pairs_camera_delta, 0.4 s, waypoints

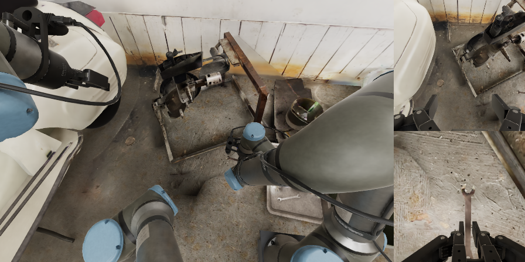R 230 156 888, 4 49 87, 29 -84 46, 17. L -287 -123 460, 8 1 100, 99 7 -8, 88. Camera 939, -5 -50 -87

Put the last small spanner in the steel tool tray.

R: position x=+184 y=+5 z=-5 rotation rx=+2.5 ry=+9.8 rz=+21.6 grip=-17
